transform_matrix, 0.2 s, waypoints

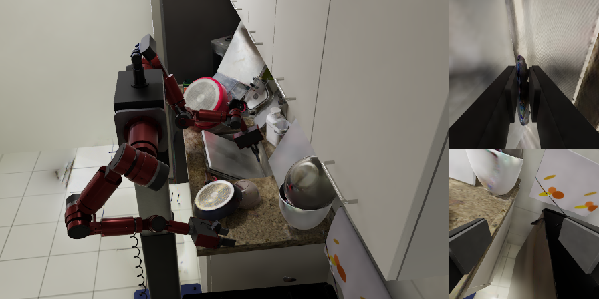R 285 -432 282, 92 1 -40, 14 -95 29, 77. L 567 379 99, 43 0 -90, 90 -8 43, 11. Camera 109 -1553 1459, 12 82 -56, 99 -14 0
right matrix: 0.372 0.137 0.918 0.285 0.318 -0.948 0.013 -0.432 0.872 0.287 -0.396 0.282; gripper: 0.077
left matrix: 0.076 0.899 0.432 0.567 0.997 -0.082 -0.004 0.379 0.032 0.431 -0.902 0.099; gripper: 0.011

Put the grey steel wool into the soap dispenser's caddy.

left matrix: 0.085 0.894 0.440 0.563 0.995 -0.102 0.016 0.378 0.059 0.436 -0.898 0.112; gripper: 0.004
